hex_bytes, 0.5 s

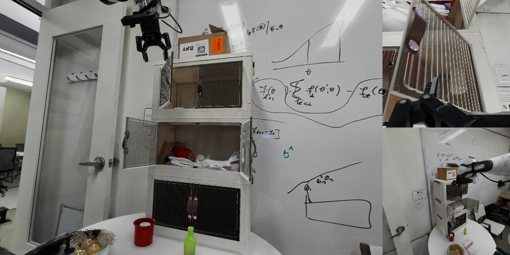R -163 -341 775, 16 83 53, -95 -2 31, 87. Camera 423, 0 -8 100, 100 -4 0

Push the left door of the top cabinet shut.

5CD5D0974800800800016
